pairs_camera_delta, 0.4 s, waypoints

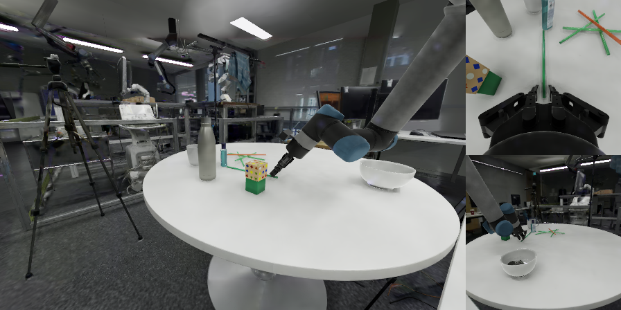R 175 67 679, -50 70 50, 52 -22 83, 24. Camera 270, 1 -97 -26

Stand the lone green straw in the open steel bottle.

position x=+0 y=+10 z=+3 rotation rx=+0.0 ry=+0.0 rz=-0.1
